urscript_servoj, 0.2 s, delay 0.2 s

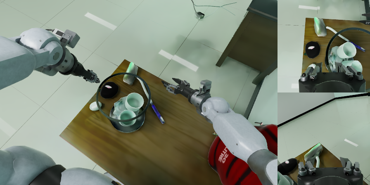R joints -149 -68 85 71 113 -1 -27, 630 114 154, 31 84 -44, 82 -47 -32, 70. L joints 55 75 -7 -124 -153 36 13, 365 330 326, 34 -10 -93, 4 -99 11, 35. Camera 132 -36 980, 38 25 -89, 55 -83 0
servoj([-2.5924, -1.1805, 1.4829, 1.2458, 1.9723, -0.0175, -0.4696]) # right
rq_move(55) # right
servoj([0.9664, 1.3135, -0.1207, -2.1660, -2.6646, 0.6367, 0.2231]) # left
rq_move(156) # left

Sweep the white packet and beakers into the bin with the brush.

halt
